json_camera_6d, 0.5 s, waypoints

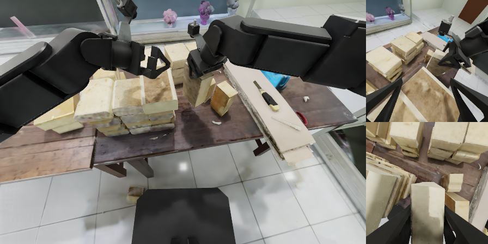R 49 -166 473, -28 21 94, 83 -44 34, 48. L -82 -172 388, 58 -22 79, 78 42 -46, 98. Base. Camera 545, 2 -51 -86
{"right": {"position": [0.049, -0.166, 0.473], "rotation": [-0.487, -0.872, 0.049, 0.828, -0.443, 0.344], "gripper": 0.048}, "left": {"position": [-0.082, -0.172, 0.388], "rotation": [0.229, -0.882, -0.411, 0.784, 0.418, -0.460], "gripper": 0.098}, "base": [0.000, 0.000, 0.000]}

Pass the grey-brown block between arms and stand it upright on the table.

{"right": {"position": [0.042, -0.136, 0.530], "rotation": [-0.515, -0.856, 0.050, 0.823, -0.478, 0.308], "gripper": 0.044}, "left": {"position": [-0.117, -0.178, 0.401], "rotation": [0.159, -0.949, -0.272, 0.891, 0.257, -0.375], "gripper": 0.100}, "base": [0.000, 0.000, 0.000]}
